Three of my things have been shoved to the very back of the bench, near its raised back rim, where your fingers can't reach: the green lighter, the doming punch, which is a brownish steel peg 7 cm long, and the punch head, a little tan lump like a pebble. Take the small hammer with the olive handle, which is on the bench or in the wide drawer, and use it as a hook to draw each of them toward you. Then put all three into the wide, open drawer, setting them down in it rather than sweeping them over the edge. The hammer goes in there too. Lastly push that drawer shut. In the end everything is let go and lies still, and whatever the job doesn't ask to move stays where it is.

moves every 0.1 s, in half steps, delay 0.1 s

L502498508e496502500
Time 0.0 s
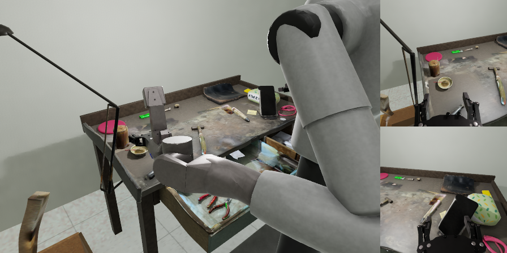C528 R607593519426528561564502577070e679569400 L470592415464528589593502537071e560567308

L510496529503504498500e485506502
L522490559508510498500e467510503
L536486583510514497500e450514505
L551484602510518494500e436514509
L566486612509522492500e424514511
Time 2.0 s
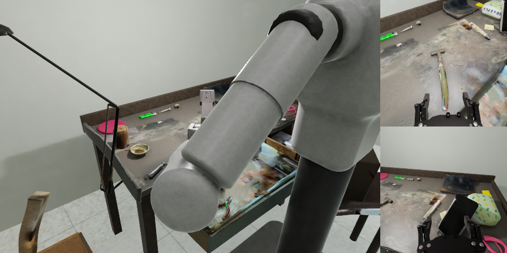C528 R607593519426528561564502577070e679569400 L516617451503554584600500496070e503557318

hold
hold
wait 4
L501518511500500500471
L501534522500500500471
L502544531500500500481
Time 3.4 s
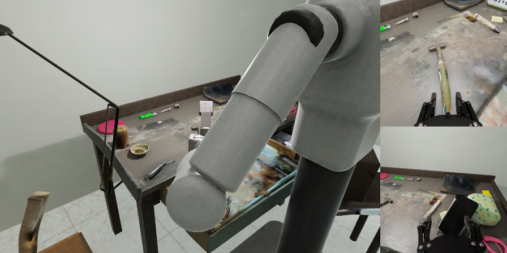C528 R607593519426528561564502577070e679569400 L516630458503555584600500496042e507566326

L501512506
L502502503
hold
hold
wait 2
L503498501500500500460
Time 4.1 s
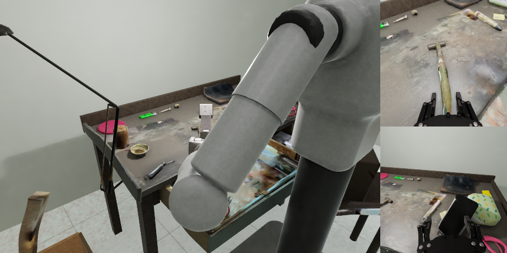C528 R607593519426528561564502577070e679569400 L516633458503555584600500496042e508567327

L501500502500500500460
L500500500500500500472
L500500500500500500478
L500500500500500500478
L500502500500500500478
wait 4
L494484513505500502490
L486466528511500503490
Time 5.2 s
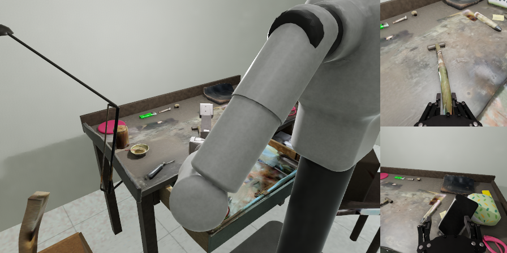C528 R607593519426528561564502577070e679569400 L516632459503554584600500496022e507568328

L463452544508496502490
L440448552502492499490
L415448557492490498490
L402450558485488494490
L393446563485486494490
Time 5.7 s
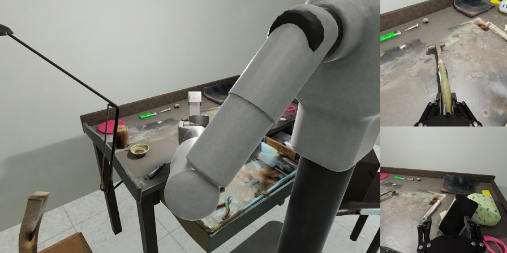C528 R607593519426528561564502577070e679569400 L504624468500557582600498501022e504569335

L393446563485486494490
L397450565485486494490
L401456568488486495490
L417466568493488495490
L426476565494490497490
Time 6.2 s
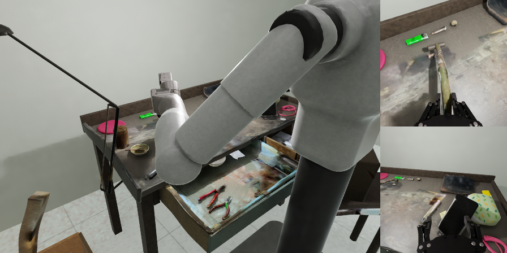C528 R607593519426528561564502577070e679569400 L480616483495569572599494513022e498568355

L437488563494490497490
L441492566496490498490
L446496563497492499490
L449498561497492499490
L462496547499494498490
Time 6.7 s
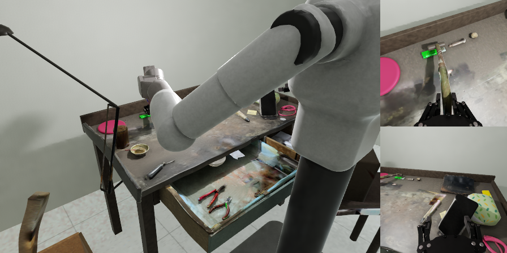C528 R607593519426528561564502577070e679569400 L465615498491573568597492522022e496563375

L473494534500496500490
L484494516
L495494507
L499494503
L500494504
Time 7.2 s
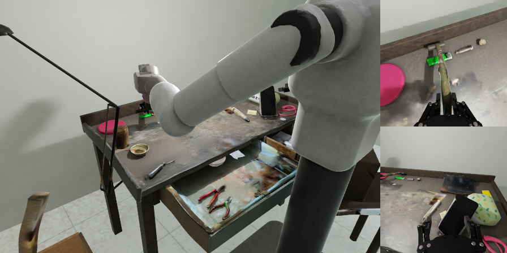C528 R607593519426528561564502577070e679569400 L460615503489574567597492524022e496559383

L500494504
L501496502
hold
hold
hold
hold
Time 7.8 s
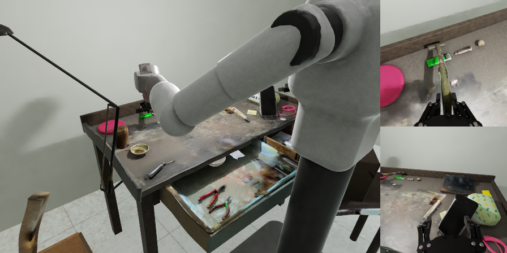C528 R607593519426528561564502577070e679569400 L461615503490573567597492524022e496559383

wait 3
L498520501
L498540501
L505546493499500498490
L511538487
L514520480
L517508477
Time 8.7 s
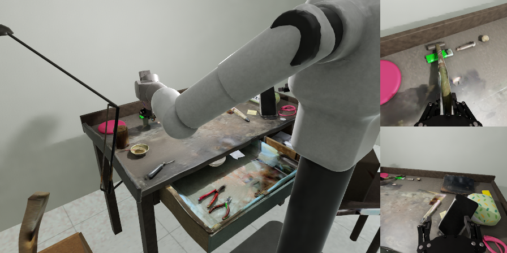C528 R607593519426528561564502577070e679569400 L461622502489573568597491524022e498561382

L519502469
L524502461
L531504446
L538504437
L541506431500502500490
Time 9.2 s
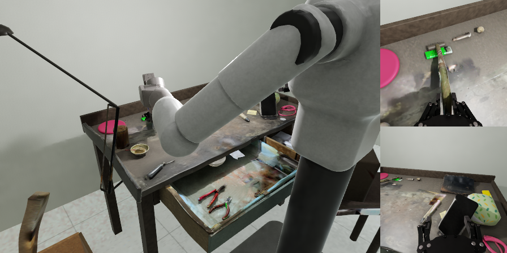C528 R607593519426528561564502577070e679569400 L466622492489573568597492525022e498566370

L543504430
L542504428
L542504428499504498490
L542504428
L539504427
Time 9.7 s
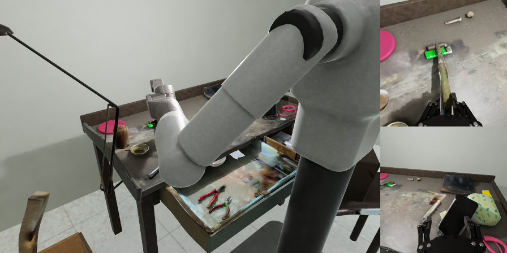C528 R607593519426528561564502577070e679569400 L476622475490572568597491523022e500569351

L542504428
L542504428
L542504428500504500490
L542504428
L542504428
